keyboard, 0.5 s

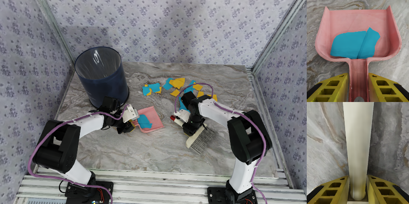R 184 863 388, -1 100 -4, 67 4 74, 23. L -115 849 419, 59 78 23, 40 -3 -92, 25. Camera 884, -1 84 55, 100 1 0

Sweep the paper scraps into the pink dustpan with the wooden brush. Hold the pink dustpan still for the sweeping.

R> f9 x23 L> r1 x25
